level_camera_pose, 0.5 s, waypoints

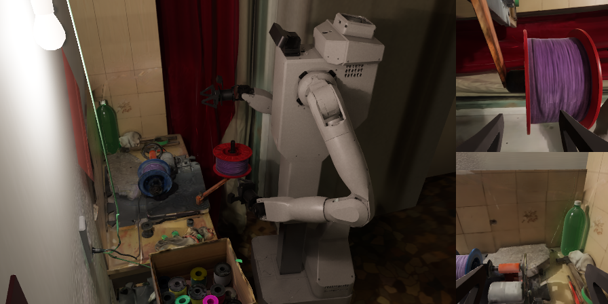R -125 949 1873, -99 5 -14, -14 1 99, 89. L 55 1251 1559, -44 4 90, 5 -100 7, 50. Camera 1370, 0 56 83, 100 0 0
R469737718401505486486501599089 L514813640456504590505400507050

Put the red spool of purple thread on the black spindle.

L514813639456504590505400507050
